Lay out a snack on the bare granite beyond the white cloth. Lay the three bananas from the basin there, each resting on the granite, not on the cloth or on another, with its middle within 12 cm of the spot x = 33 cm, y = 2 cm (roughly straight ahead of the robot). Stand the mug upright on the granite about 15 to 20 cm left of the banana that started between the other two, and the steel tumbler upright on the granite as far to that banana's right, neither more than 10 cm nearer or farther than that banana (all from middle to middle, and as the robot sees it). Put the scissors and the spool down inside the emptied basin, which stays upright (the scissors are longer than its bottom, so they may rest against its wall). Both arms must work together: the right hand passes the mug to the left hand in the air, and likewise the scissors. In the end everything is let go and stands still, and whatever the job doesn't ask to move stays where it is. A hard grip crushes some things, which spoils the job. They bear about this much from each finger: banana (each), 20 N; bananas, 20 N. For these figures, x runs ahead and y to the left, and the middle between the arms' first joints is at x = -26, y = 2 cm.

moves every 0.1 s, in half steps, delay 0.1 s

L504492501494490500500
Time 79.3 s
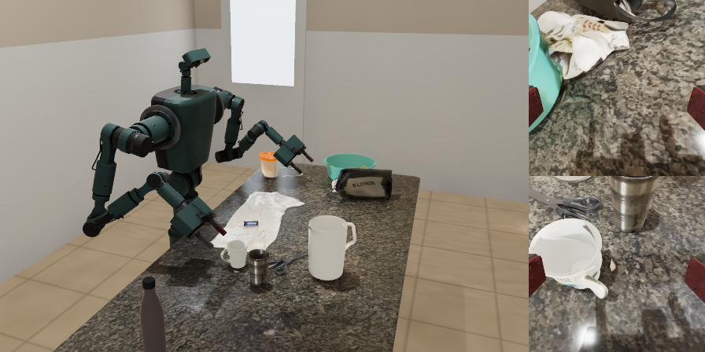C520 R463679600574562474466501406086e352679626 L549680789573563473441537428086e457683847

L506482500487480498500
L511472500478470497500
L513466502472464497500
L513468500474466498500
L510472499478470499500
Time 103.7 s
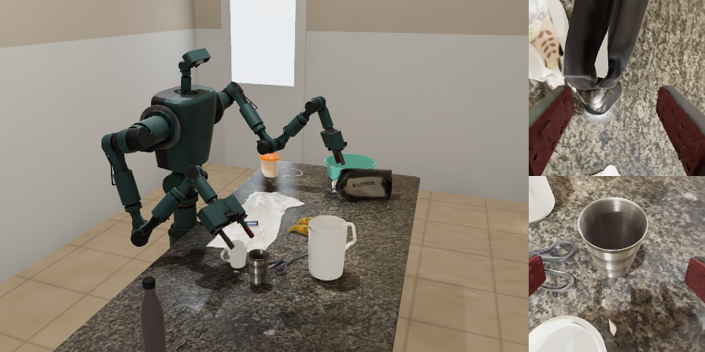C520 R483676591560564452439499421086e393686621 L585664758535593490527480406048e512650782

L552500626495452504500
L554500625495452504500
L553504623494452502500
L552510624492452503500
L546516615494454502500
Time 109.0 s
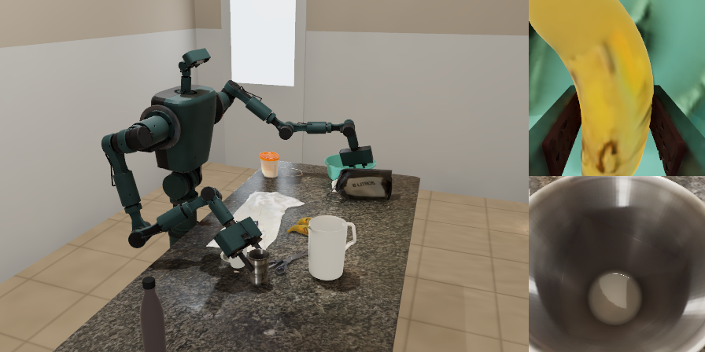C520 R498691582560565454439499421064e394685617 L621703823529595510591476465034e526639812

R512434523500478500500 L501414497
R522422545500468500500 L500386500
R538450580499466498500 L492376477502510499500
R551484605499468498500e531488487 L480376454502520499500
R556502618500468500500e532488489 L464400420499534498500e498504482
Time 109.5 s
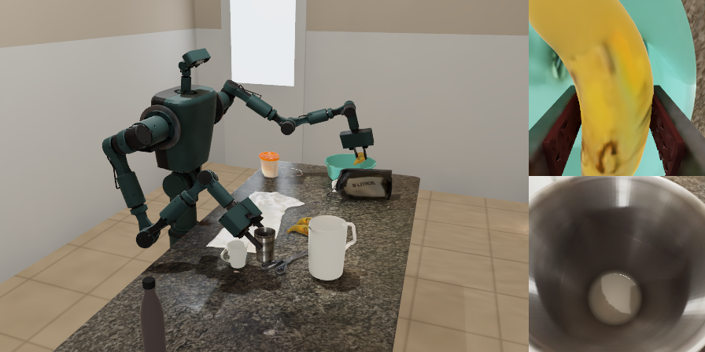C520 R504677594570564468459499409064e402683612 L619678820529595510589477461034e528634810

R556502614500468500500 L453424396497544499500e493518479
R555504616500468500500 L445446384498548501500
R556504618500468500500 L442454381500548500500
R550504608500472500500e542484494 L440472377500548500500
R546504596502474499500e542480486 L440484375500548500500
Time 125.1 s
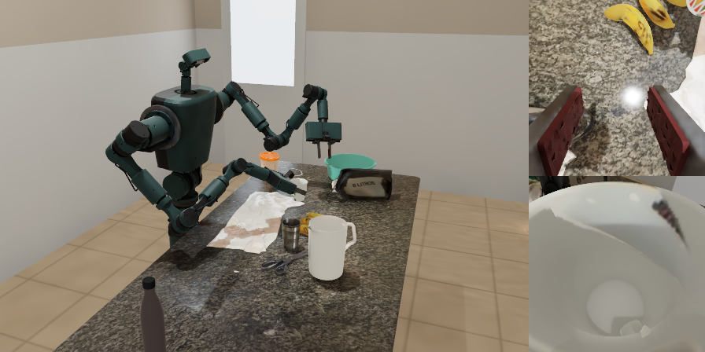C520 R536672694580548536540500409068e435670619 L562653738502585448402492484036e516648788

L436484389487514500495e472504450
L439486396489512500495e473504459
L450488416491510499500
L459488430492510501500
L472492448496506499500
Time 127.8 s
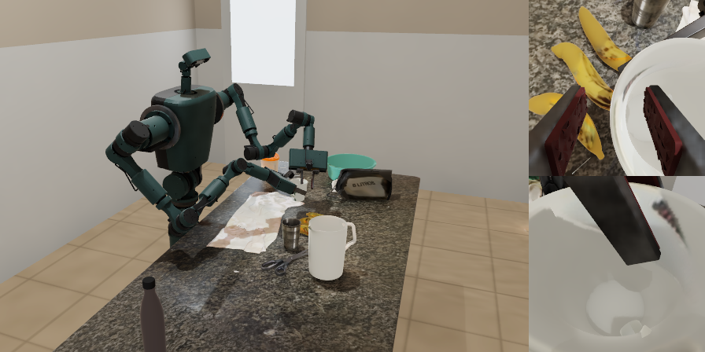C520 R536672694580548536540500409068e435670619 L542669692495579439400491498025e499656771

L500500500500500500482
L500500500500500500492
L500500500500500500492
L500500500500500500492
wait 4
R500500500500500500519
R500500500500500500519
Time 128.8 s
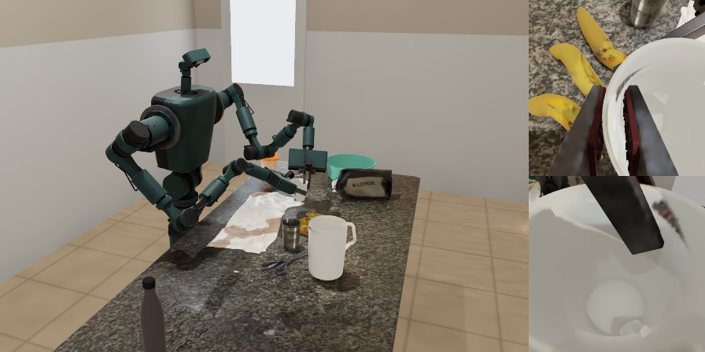C520 R536672694580548535540500408069e435670619 L541669691494579439400491498008e499656771

R500500500500500500514
hold
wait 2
R480490490
R460478482
R433462466501500504500
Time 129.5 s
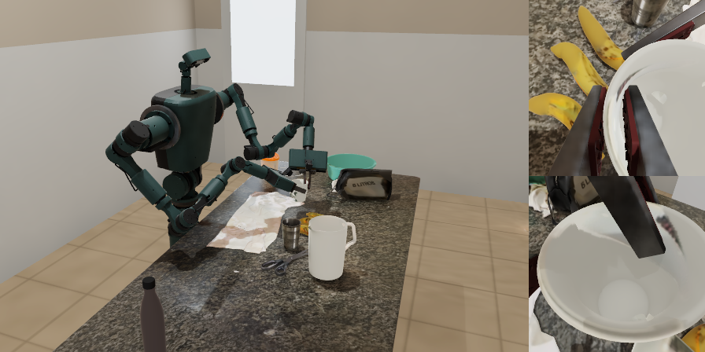C520 R534669695580547537541500409086e434670619 L542669691495579439400492498008e499656771

R416456447502502506500
R415472415505504520500 L516504516500506500493
R424492391509508533500 L532508531499512503493
R436500378513514538500 L555514555501520502493
R440506377514518542500 L571518571501528502493
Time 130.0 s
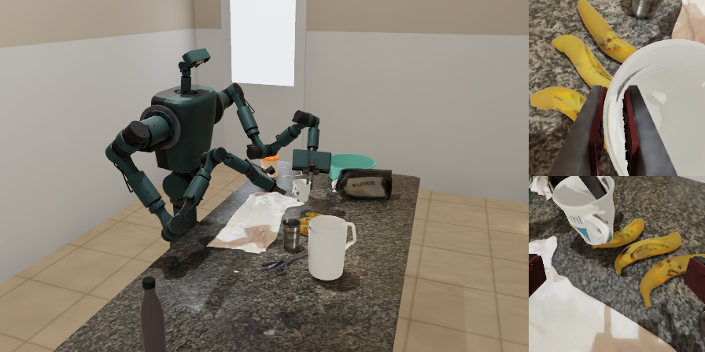C520 R513663673572559536536512407086e428670606 L546671696489579439401490506008e504654775

R456510386521530541500e486500477 L578520577501526504493
R471512398526542540500e491506499 L574518574499526504493
R481516415530548536500 L560526557499520503493
R489516426528550533500 L547532543500514500493
R495516436529552530493 L529540528500510500493
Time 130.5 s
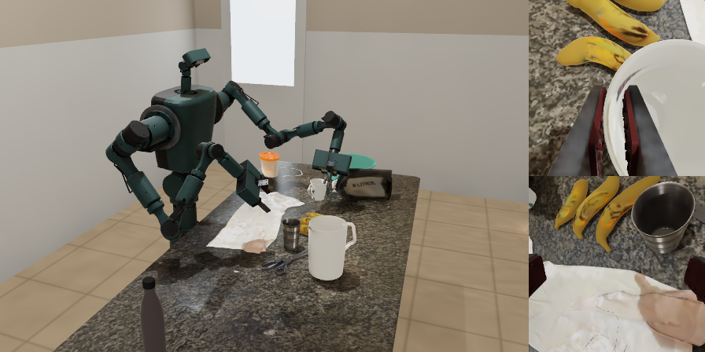C520 R504665646559576528493539408086e425670600 L563678714474578444405488528008e519643786

R499516441529554528493 L519542519501506502493
R502516446529556528495 L510548509
R504516450528556526500 L505548502
R505516454526554525500 L501544502
R508516455526556525500 L500536500
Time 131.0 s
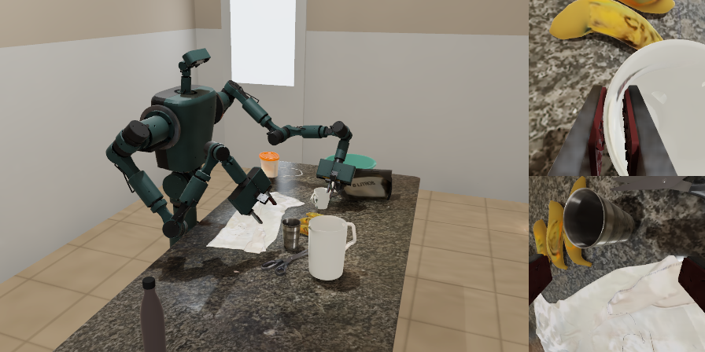C520 R503670632552583522444552435078e427670603 L567689717471578445406488532008e522639788

R508514455528556526494 L500520500
R508516457528556526494 L500504500
R508516457526556525495e526494525
R506516458526556525500e526494525
R507516459528556524495
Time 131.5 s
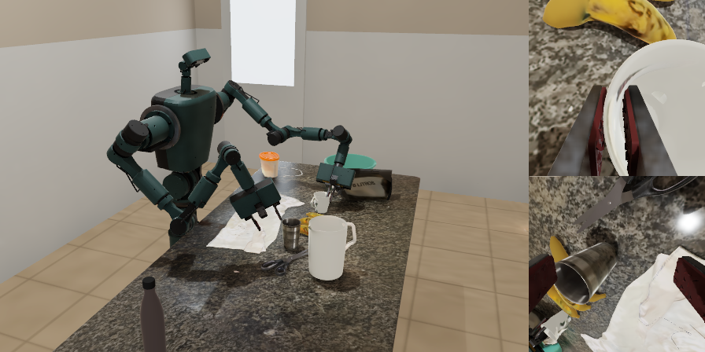C520 R505674619540590519409542494071e433669608 L567694717471578445406487532008e522639788

R508516457528556524500
R508514457526556525500
R506514458526556527500
R508512461525552523495
R507512466522546520495
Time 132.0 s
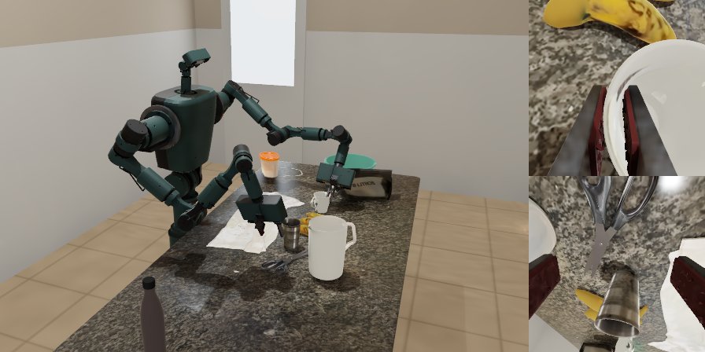C520 R507678608530593523415515550066e439665610 L567694717471578445406487532008e522639788

R504510475516534516500
R504506480512524511500
R503502490506512504500
R501500497
hold
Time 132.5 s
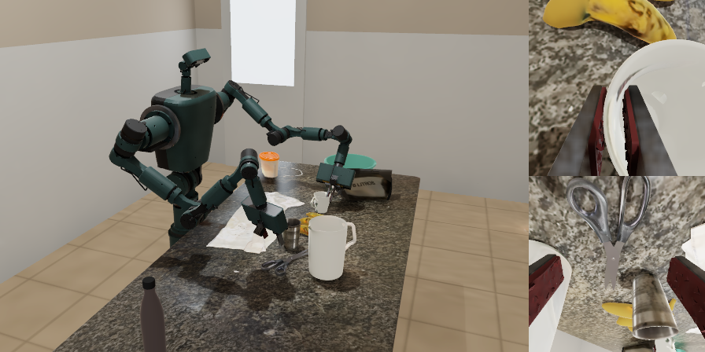C520 R508680603526593527428500570063e442663609 L567694717471578445406487532008e522639788

hold
L500500500500500500519
L500500500500500500519
L500500500500500500511
hold
hold
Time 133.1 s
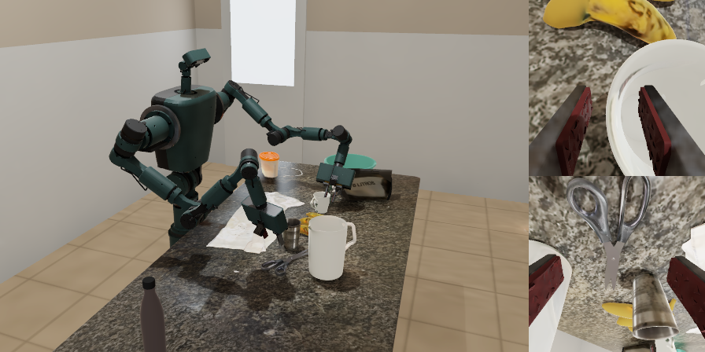C520 R508680603526593527428500570063e442663610 L567694717471578445406487532026e522639788

hold
R506518506 L506482513
R517536511 L513464525
R524554519501496502500 L509436537499506496500
R529564524 L502412544499510492500
R524558521 L457416515497526484506
R519550519500498500500 L412426484496540476506
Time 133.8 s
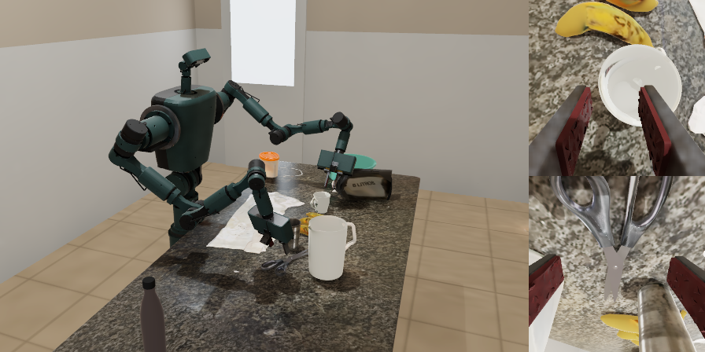C520 R514691607525593527427499569063e440665612 L567678724471579446408492538028e523639791

R516544516 L391436468495544474507
R513542514 L391438466495544474505
R513534512 L398444468496540476506
R510528511 L407446469495538479500
R505516507 L424456476496532482500
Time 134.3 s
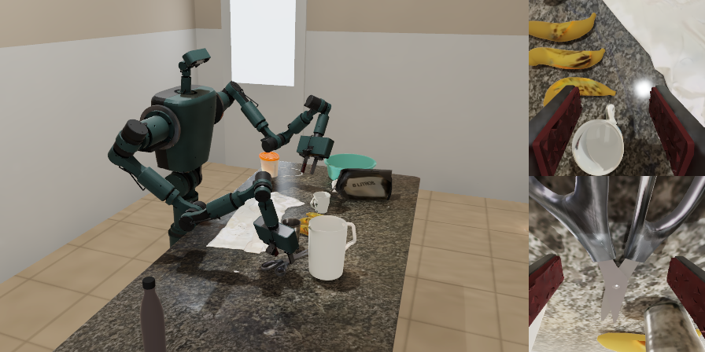C520 R518702610525593528427499568063e439667615 L541661717471584454430514570040e517646785

R501506502 L438464479497526486500
L455474486499518490500
L468480488499514492500
L485490494499506496500
L496498499
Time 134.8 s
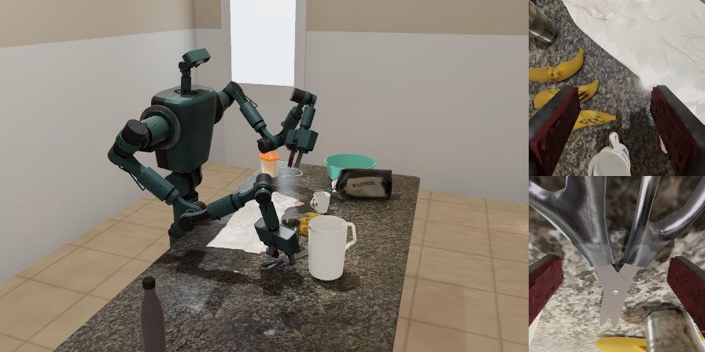C520 R518703611525593528427499568063e438668616 L528654712471586458446521581040e514645779

hold
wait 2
R500502500
R500504500
R500506500
R500504500
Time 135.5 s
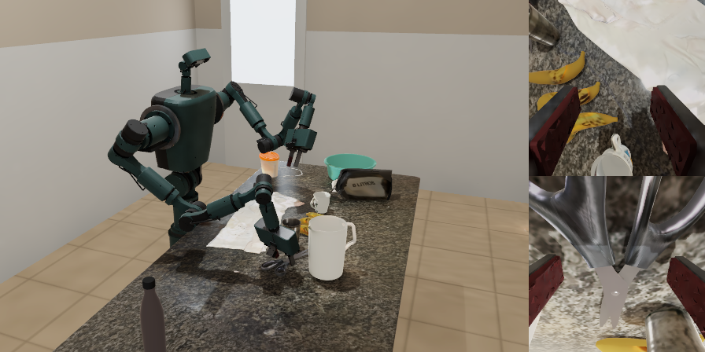C520 R518704611525593528427499568063e438668616 L527653712471586458446522581040e514645778

R500504500
R500506500
R500506500
R500506500
R500506500
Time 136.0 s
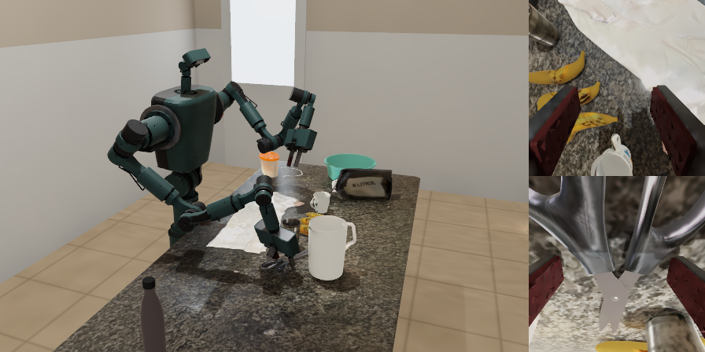C520 R518705611525593528427499568063e438668616 L527653712471586458446522581040e514645778

R500506500
R500506500
R500506500
R500500500
R500500500
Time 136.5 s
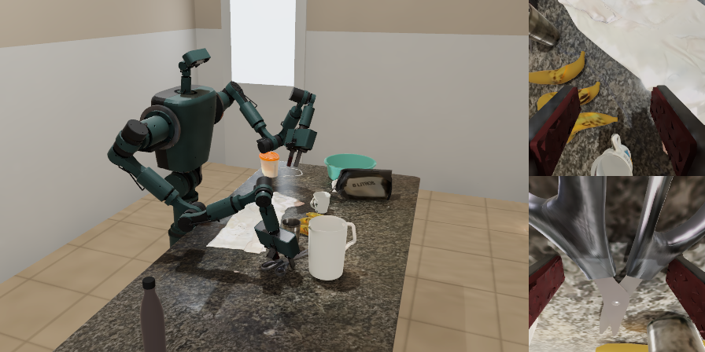C520 R518706611525593528427500568062e438669616 L527653712471586458446522581040e514645778

R500500500
R498498501
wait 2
R500498500
R500498500500500500460
R500500500500500500460
R500500500500500500460
R500500500500500500465
R500500500500500500465
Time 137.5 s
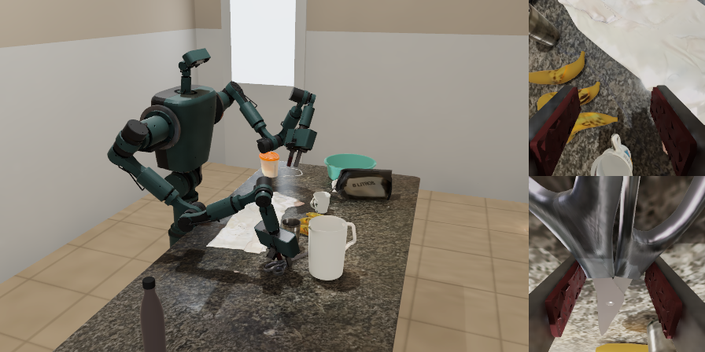C520 R518706611525593528427500568035e438668616 L527653712471586458446522581040e514645778

R500500500500500500465
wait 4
R494478496
R490456489
R485424480
R479400476
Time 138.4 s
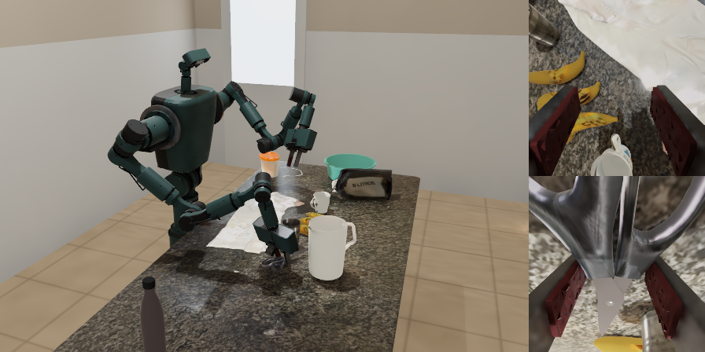C520 R516700610524593527426499568035e439667615 L527653712471586458446522581040e514645778

R469388490499500496490
R460384506
R451422555501502491490
R445460597501502485490
R444486619500500487490
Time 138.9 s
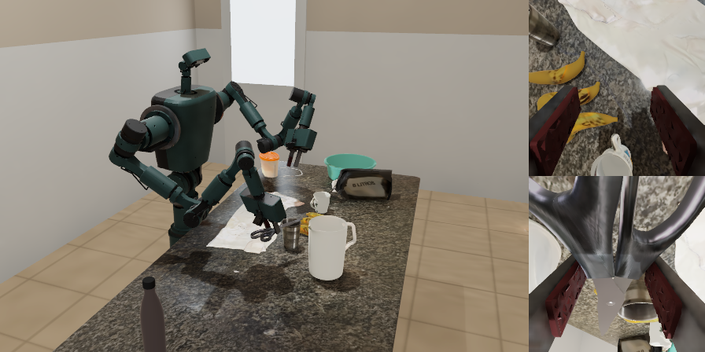C520 R506675614530592527428503569035e442665617 L527653712471586458446522581040e514645778

R450488623499502485490
R464492629501502485490
R480494632501500485490
R502496633499500485490
R516498632499502485490
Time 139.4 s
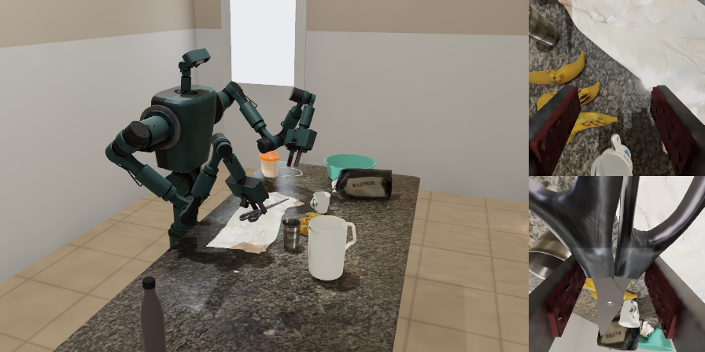C520 R497673644540588526430512570035e433674638 L527653712471586458446522581040e514645778

R533500631501502485490
R540500628502502487490e471494580
R538500616500502487490e476490572
R536500608500500487490
R531502589499500492490
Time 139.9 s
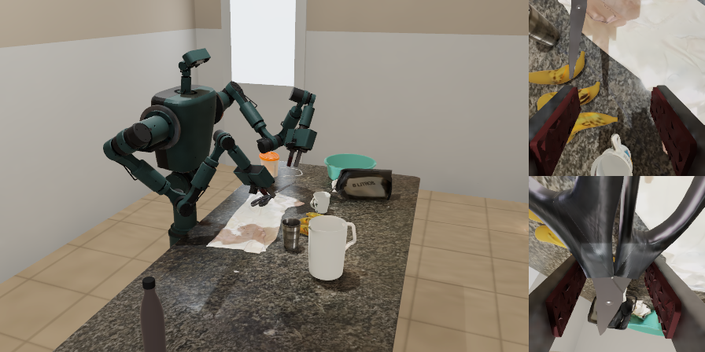C520 R505672678553581525433521572035e425674658 L527653712471586458446522581040e514645778

R526502574500502494490
R518500553500500494490
R511500537
R506500517e495496517
R502500506e494498513
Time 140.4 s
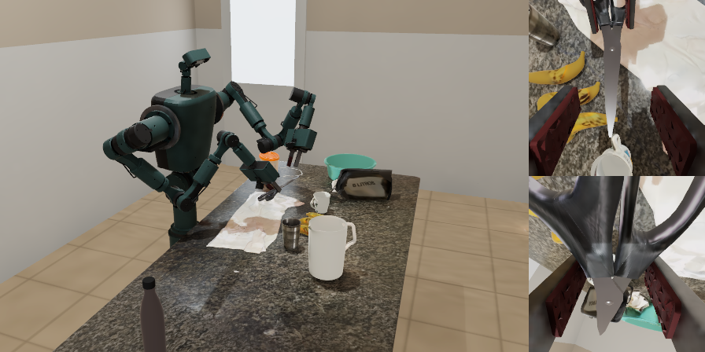C520 R511673695557578525435525572035e423672664 L527653712471586458446522581040e514645778

hold
hold
hold
L492520488
L486540477500502500500
L479554471
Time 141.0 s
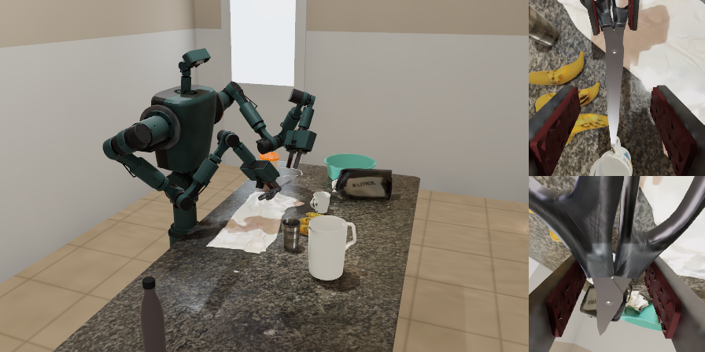C520 R511672696558578525435525572035e423672666 L527656711471586458446522581040e513647779

L477560470502502499500
L478556474
L483550474
L486542479
L487534486
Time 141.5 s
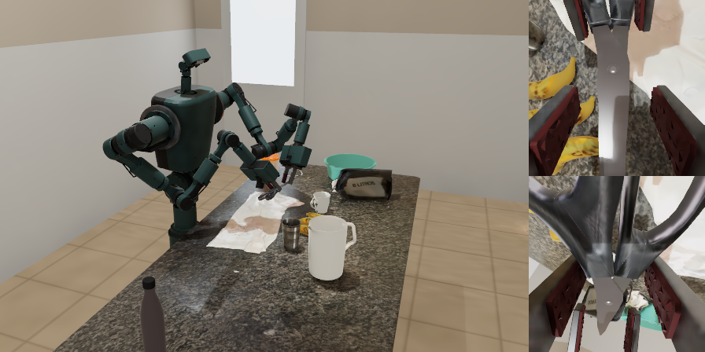C520 R511672696558578525435525572035e423672666 L522670704471586459447522582040e508654778

L493518492
L499504498
L500500500
hold
L500500500500502500460
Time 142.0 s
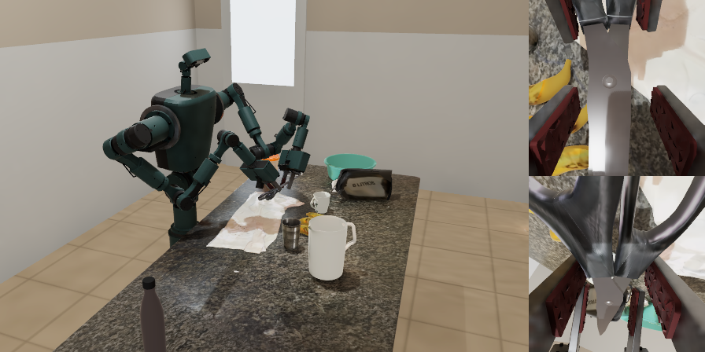C520 R511672696558578525435525572035e423672666 L521673703471586459447521582040e506656778

L500500500500500500460
L500500500500500500474
L500500500500500500482
L500500500500500500482
L500500500500500500482
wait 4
R500500500499502498527
R500500500499502498527
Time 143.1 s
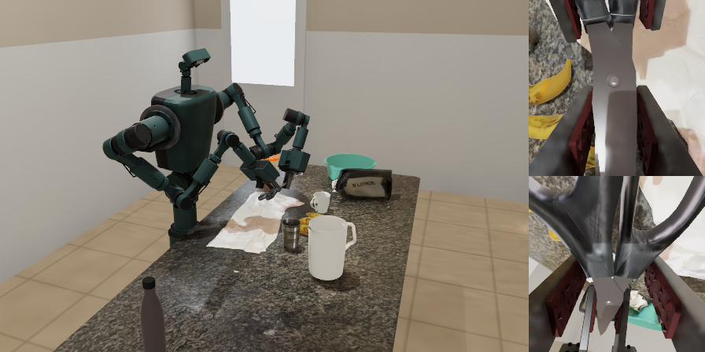C520 R511672696558578525435525572038e423672666 L521673702471586459448522582019e506655778

R500500500500498500522
hold
hold
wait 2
R483486489
R466474480
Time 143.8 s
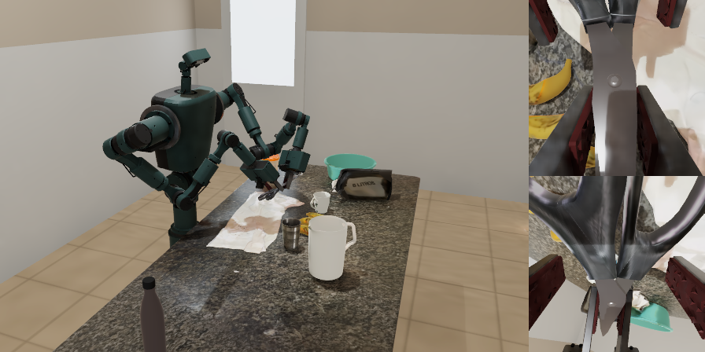C520 R511672695558578525435525572061e422672666 L521673703471586459448522582019e506656778

R444460460500504500500
R429452442
R427466413500514500500 L509492520501490502490
R432482390500526500500 L519484542501480504490
R439494379500530500500e480514490 L532474574499466504490
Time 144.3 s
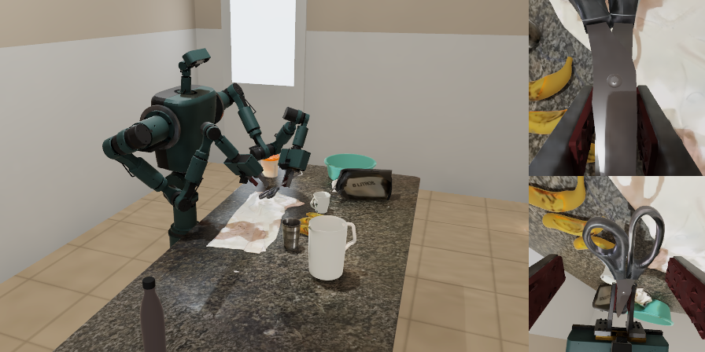C520 R495662680560577520441526576061e421673665 L522671705472586458444521580019e506656780

R443498378500530500500e483512489 L542468596500454506490
R445500386500530500500 L549464612501448508490
R451498394500528500500 L553460617501444508490
R459498413500522500500 L558466619501444508490
R466498427500518500500 L561472621501444508490
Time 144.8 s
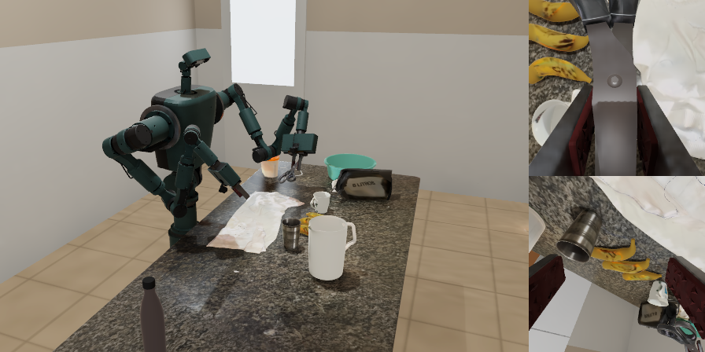C520 R481662651563578504463525589061e418676660 L534662732488585449413515546019e507661790

R475500447500514500500 L565480621501442508490
R484500461500510500500e503500501 L567484621501442508490
R492500482e501498510 L569492620501442508490
L573496619501442508490e517498568
L573498619503442508490e517494574
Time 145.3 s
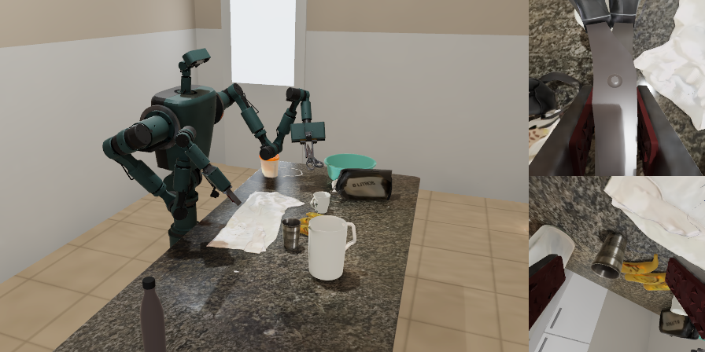C520 R476662639563578497472526592061e419677657 L551659764509585449400506494019e510661802

L574500621503444508490
L574500621501444508490
L574500621501442508490
L577502617501442508490
L579506617501442508490
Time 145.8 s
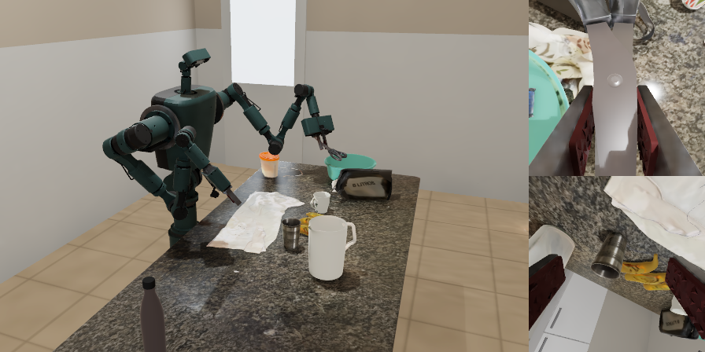C520 R476662639563578497472526592061e420677657 L571659795526587459417499444019e514659817

L584514613503442508490
Re496496514 L588518607503442508490
Re497496516 L584540596500448506490
L577560588500452506490
L546584552502470506490
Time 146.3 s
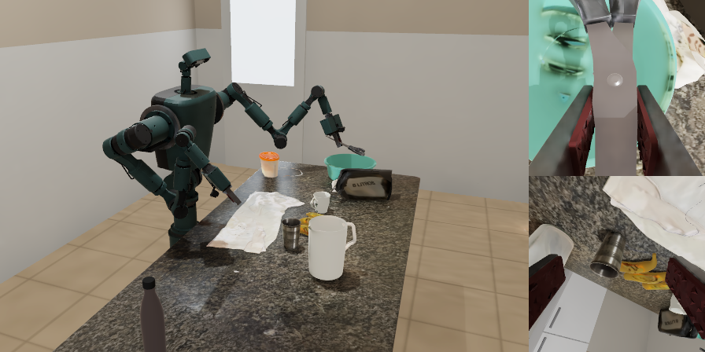C520 R476662640563578498472526592061e420676659 L594666822537590476456495410019e517654826

L518598521503490501490
L502590506
L498574501
L497558499
L498550501
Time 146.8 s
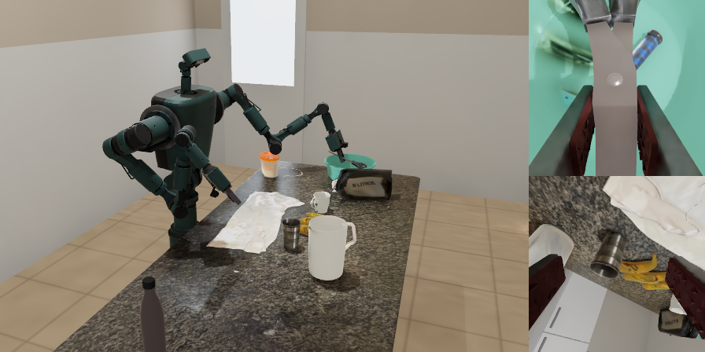C520 R476662640563578498472526592061e419676659 L598687827538591481465495406019e510662828

L500544500
Re496496514 L500538500
Re496496514 L500520500e491506510
L498506501e495502510
hold
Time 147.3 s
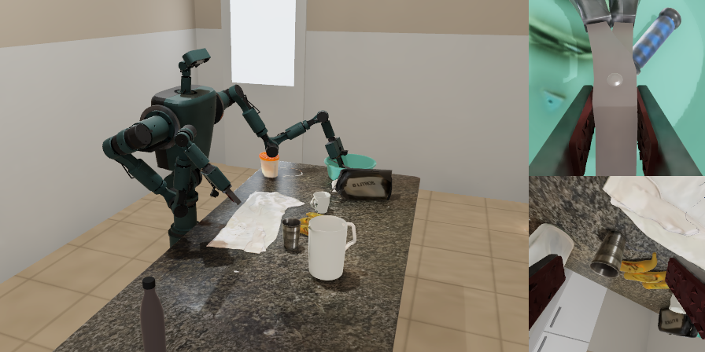C520 R476662640563578498472526592061e419676661 L598696827537591481465495406019e507665828

hold
hold
L502500499500500500527
L500500500500500500527
L500500500500500500519
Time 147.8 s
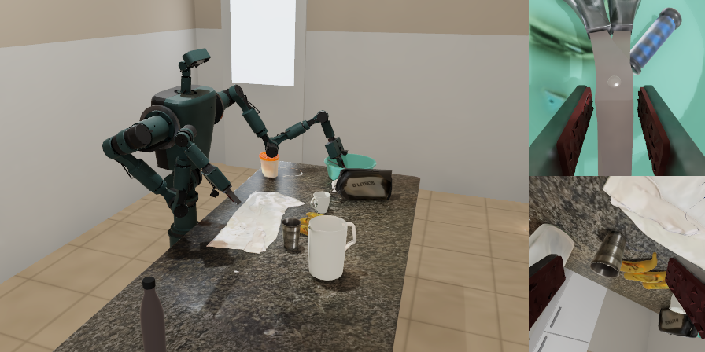C520 R476662640563578498472526592061e419676661 L598696827538591481465495406025e507665828

hold
hold
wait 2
L494476502
L491450503
L487420506
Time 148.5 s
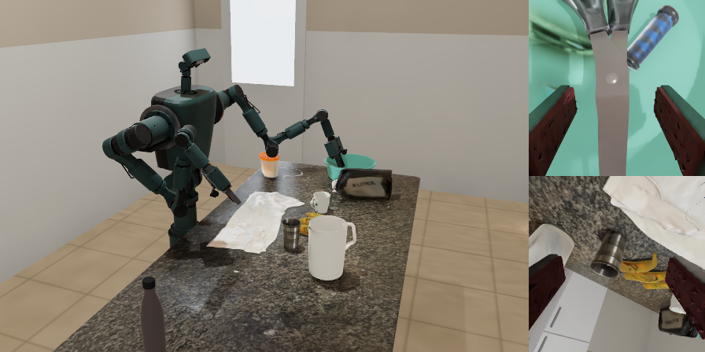C520 R476662640563578498472526592061e419676661 L596693827537591481465495406045e508664829

L482398508
L483402506
L485416505
L489440504
L495456504
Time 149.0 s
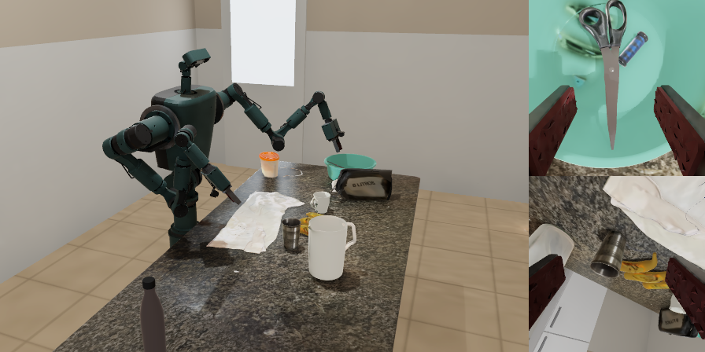C520 R476662640563578498472526592061e419676661 L592671829537591481465495406045e514657830

L497478503
L500494500
hold
hold
hold
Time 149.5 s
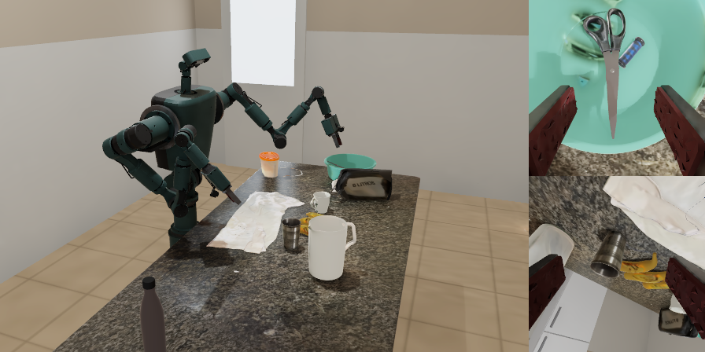C520 R476662640563578498472526592061e419676661 L592666829538591481465495406045e516654830

hold
hold
hold
hold
hold
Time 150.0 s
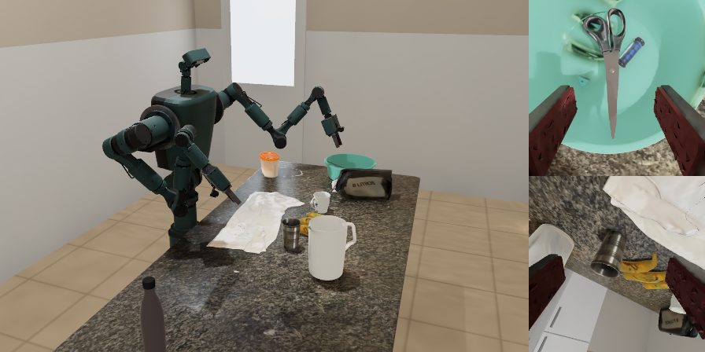C520 R476662640563578498472526592061e419676661 L592666829538591481465495406045e516654830

hold
hold
hold
hold
hold
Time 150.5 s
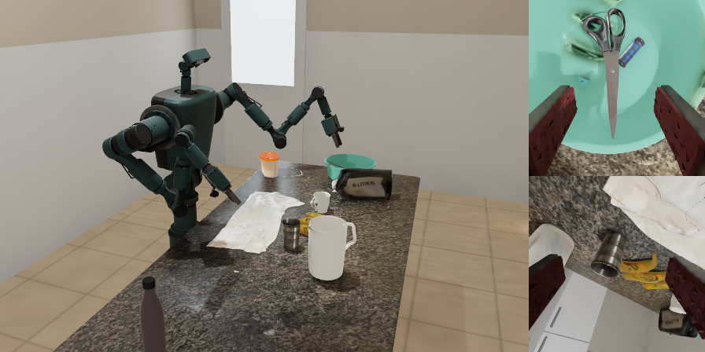C520 R476662640563578498472526592061e419676661 L592666829538591481465495406045e516654830

done
